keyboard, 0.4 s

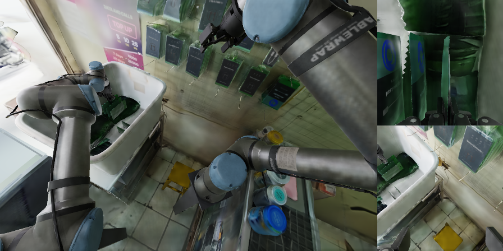R 129 227 515, -20 88 43, 92 2 40, 88. L -466 874 794, 0 100 -1, -91 1 41, 9. Camera 663, 15 80 59, 98 -19 0

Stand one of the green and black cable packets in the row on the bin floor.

L> d1 r20 x9
